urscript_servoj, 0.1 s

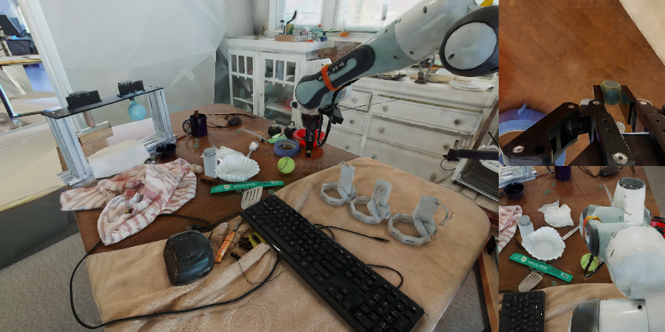R joints -24 52 -6 -74 4 125 -51, 658 -348 53, -2 -1 -100, -36 93 0, 18. Camera 372 515 522, 47 -72 -51, -84 -54 -2
servoj([-0.4107, 0.9029, -0.1068, -1.2940, 0.0746, 2.1846, -0.8938])
rq_move(199)

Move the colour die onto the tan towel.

servoj([-0.4231, 0.9596, -0.0984, -1.2337, 0.0906, 2.1889, -0.8887])
rq_move(255)
